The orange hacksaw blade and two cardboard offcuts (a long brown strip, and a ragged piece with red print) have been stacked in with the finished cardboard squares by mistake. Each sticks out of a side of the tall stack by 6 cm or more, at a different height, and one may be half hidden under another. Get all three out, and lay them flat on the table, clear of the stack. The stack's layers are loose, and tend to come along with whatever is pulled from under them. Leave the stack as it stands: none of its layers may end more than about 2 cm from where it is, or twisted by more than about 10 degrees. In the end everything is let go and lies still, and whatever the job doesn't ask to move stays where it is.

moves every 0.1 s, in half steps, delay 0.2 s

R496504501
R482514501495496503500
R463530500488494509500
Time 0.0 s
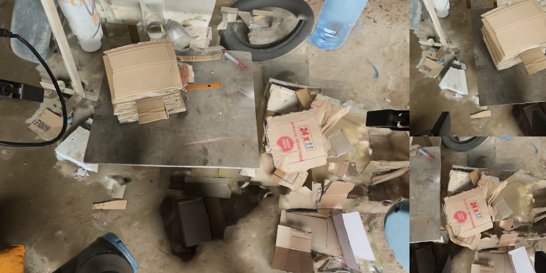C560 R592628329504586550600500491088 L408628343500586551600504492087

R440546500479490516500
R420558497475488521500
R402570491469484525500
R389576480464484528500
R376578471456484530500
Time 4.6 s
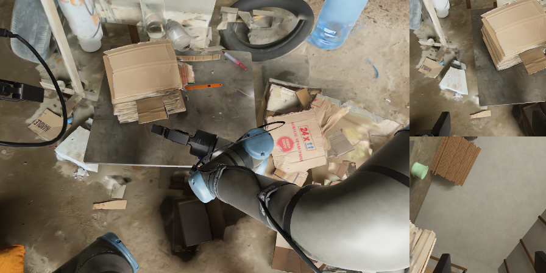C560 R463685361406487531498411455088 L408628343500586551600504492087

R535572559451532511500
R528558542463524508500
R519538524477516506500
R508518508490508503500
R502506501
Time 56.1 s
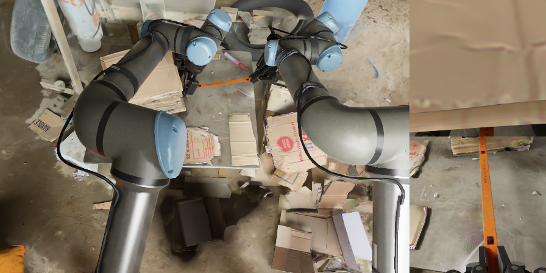C560 R544721435433573490485499599015 L476725426454588490478500598087

R533500506
R533500506
R529502507
R513504494500514500490
R495506483500530500490
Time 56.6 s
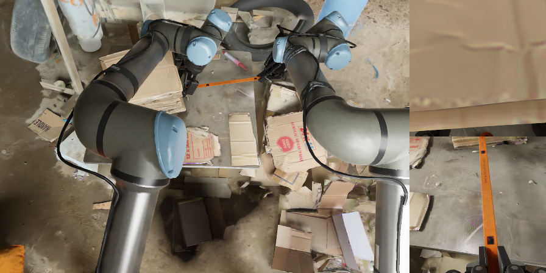C560 R551721437433573490485499599015 L476725426454588490478500598087

R484504473498542501490 L505494503
R483498476500542500490 L511490503
R483502476498540501490 L516486504
R484504473500540500490 L519490501
R481504476500536500490 L519488503
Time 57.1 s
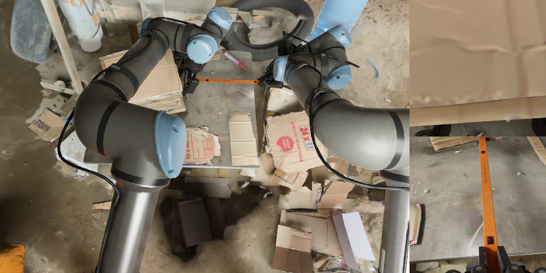C560 R550723433432573507509499600015 L477723426454588490478500597087

R481504476499534498490 L519488503
R480506479499532498490 L519488501
R480506479500528500490 L516486500
R480506480500524500490 L515484500
R478506481500522500490 L513484503
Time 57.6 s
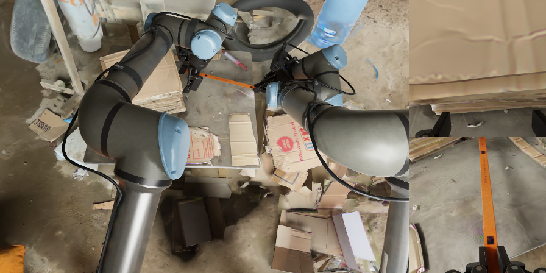C560 R546725427437574525536500593015 L480720427454588490478500597087

R478508481500522500490 L513484501
R478508479500522500490 L513484501
R478508481498522501490 L510482499
R478508481500522500490 L511482501
R478508481500520500490 L508484500
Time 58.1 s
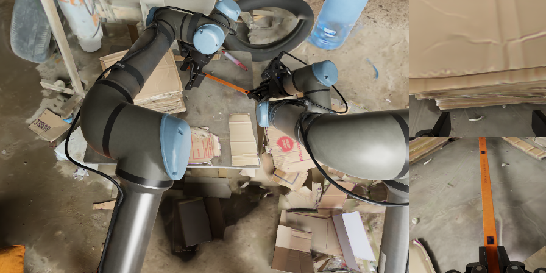C560 R541727422443574535552500585015 L482716428454588489478500597087

R481506484500516500490 L510486499
R487510491500510500490 L508488498
R493516496500506500490 L508488500
R497514497500502500521 L506492500
R499508498498502501521 L506496500
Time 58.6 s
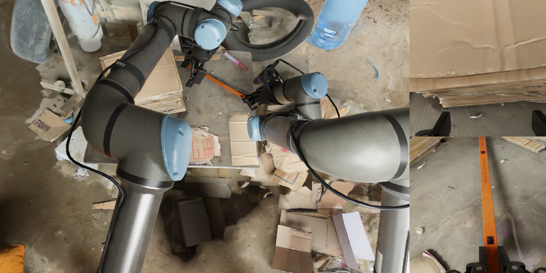C560 R537729419448574542562500578015 L482712428454588489478500597087

R500500500500500500521 L506502498
R500500500500500500513 L506502498
L506504498
L506504498
L504502499
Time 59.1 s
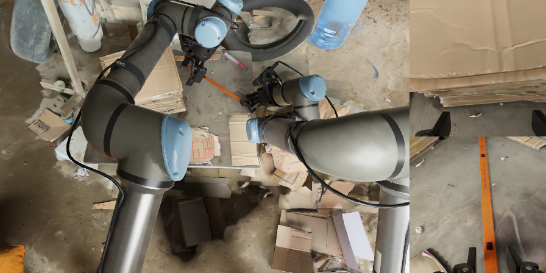C560 R537730419448574542563500578036 L483711428454588490478500597087

hold
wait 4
R507456496 L504454501501500498500
R512410491 L509410502502500493500
R516386490500500500518 L511386501503500489500
R512400491500500500518 L507396502503500487500
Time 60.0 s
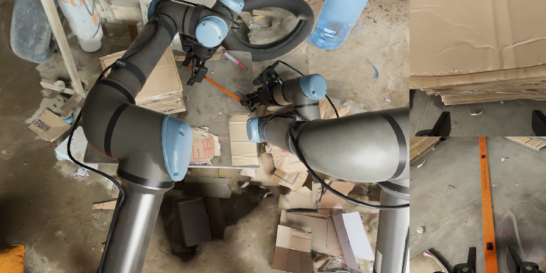C560 R537727418448574542563500578036 L484708428455589490478500598087

R511414493500500500535 L501408502503500487500
R509414494502500501522 L499412502503500489500
R509416494501500502534 L500414500503500489500
R509416494500500500522 L500414500503500489500
R506444498500500500517 L498442501502500493500
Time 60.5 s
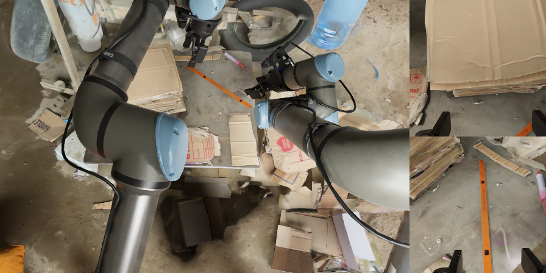C560 R540706416448574542563500578068 L486687428463593492478500598087

R504474499502500499505 L496472501
L496494501
hold
hold
hold
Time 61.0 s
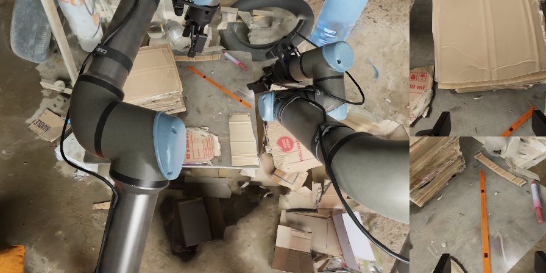C560 R541697415448574542563500578087 L486677428467594493478500598087

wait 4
L499502498
L496500499498504499500
L489498499497510497500
L483490498496516493500
L476494496494522491500
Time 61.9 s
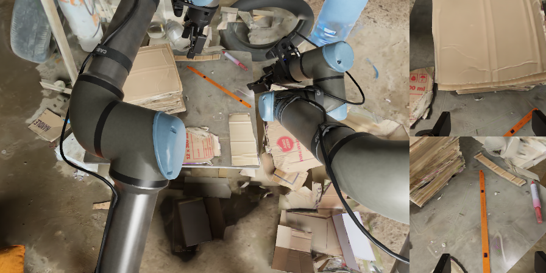C560 R541697415448574542563500578087 L485678428467594492479501598087

L472492495494526491500
L467494492493532489500
L463494487493536489500
L458496482492540488500
L456498477492542488500
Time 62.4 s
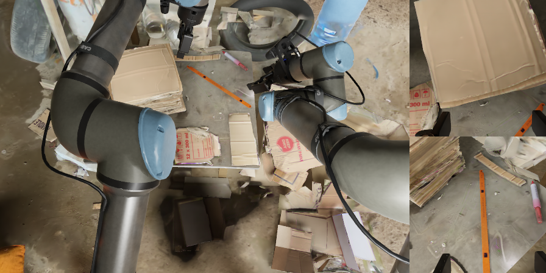C560 R541697415448574542563500578087 L479678427471596493499507600087

L453500471492546486500
L452500467492548486500
L450506462494550485500
L451508455496550486500
L453512448496552486500
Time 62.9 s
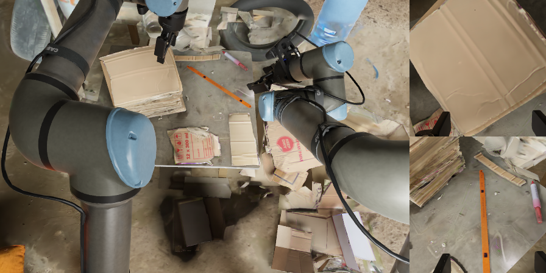C560 R541697415448574542563500578087 L468679421479598495534512593087

L454512444497552488500
L457516441499552488500
L459516439499550488500
L462518438501548489500
L464520437501546489500
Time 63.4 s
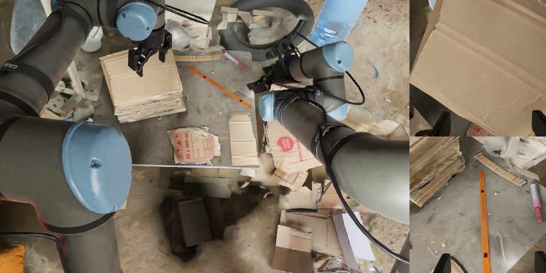C560 R541697415448574542563500578087 L458683409488599499569510572087

L468522436502544491500
L473520439502542493500
L478518442505538495500
L482518449505534495500
L484516457503528495500
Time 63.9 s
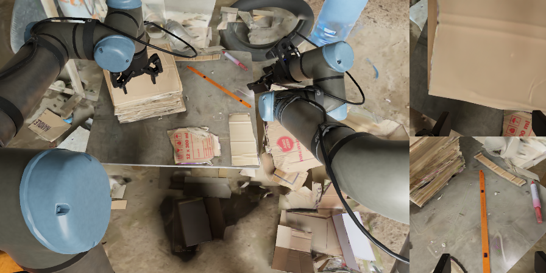C560 R541697415448574542563500578087 L450689394495600502590504544087

L488512464501524496500
L493508473501516498500
L496504485501510498500
L498500494
hold
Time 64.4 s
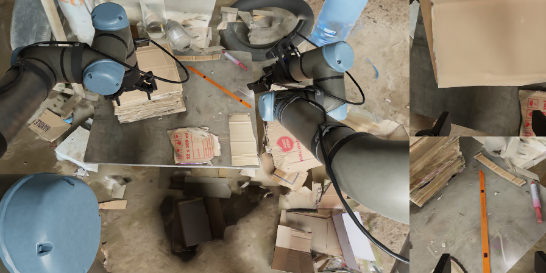C560 R541697415448574542563500578087 L447693386498600504596501526087

L502496499
hold
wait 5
L501512502
L501524502
L499534504
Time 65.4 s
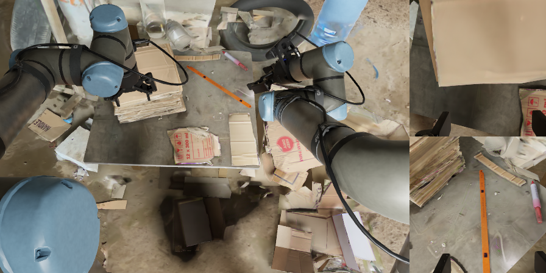C560 R541697415448574542563500578087 L447693385499600505597500525087

L499536502
L499536502
L499536502
L499536504
L499536504
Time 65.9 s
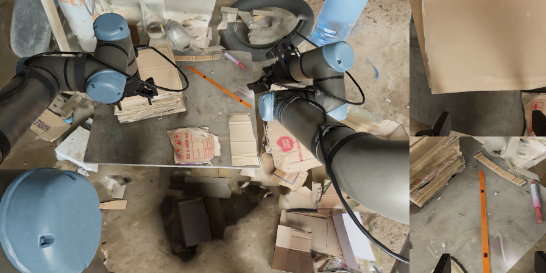C560 R541697415448574542563500578087 L447699386499600505597500525087

L499530511
L498522517
L497512521
L499506519
L498502517
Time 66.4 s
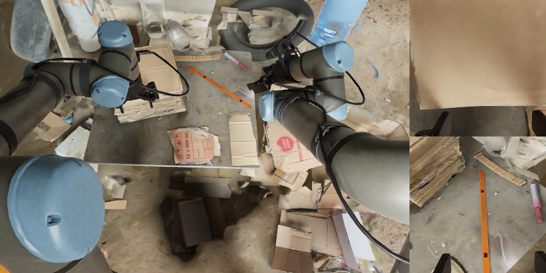C560 R541697415448574542563500578087 L447705388499600505597500525087

L498502517
L498502517
L500502515
L500502515
L500502515
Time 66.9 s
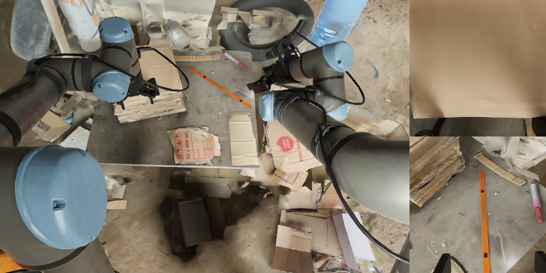C560 R541697415448574542563500578087 L447705392499600505597500525087

L499502511
L499502504
hold
hold
hold
